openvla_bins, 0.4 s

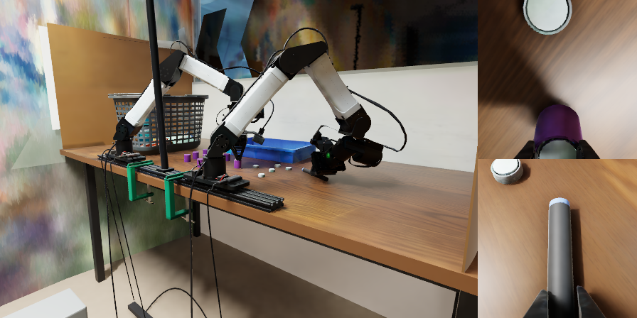R 254 45 940, -27 44 85, 95 -1 31, 14. L -2 -8 1051, 3 98 19, -10 19 -98, 20. Camera 242, 0 -98 -20

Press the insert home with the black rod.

130 117 127 129 129 124 0 129 127 128 128 128 127 103
